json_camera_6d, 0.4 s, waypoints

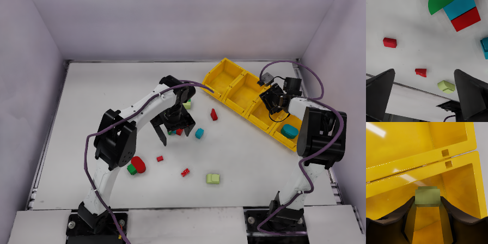R 378 -78 1108, -15 -20 97, 80 -60 1, 31. L -30 57 971, -9 54 84, 87 -37 33, 90. Camera 952, 1 -51 -86
{"right": {"position": [0.378, -0.078, 1.108], "rotation": [-0.575, -0.779, -0.250, 0.803, -0.595, 0.007], "gripper": 0.031}, "left": {"position": [-0.030, 0.057, 0.971], "rotation": [-0.488, -0.757, 0.435, 0.868, -0.367, 0.335], "gripper": 0.090}}

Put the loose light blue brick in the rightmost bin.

{"right": {"position": [0.377, -0.084, 1.060], "rotation": [-0.575, -0.778, -0.254, 0.804, -0.594, -0.003], "gripper": 0.046}, "left": {"position": [-0.107, 0.088, 0.935], "rotation": [0.369, -0.782, 0.503, 0.928, 0.344, -0.146], "gripper": 0.090}}
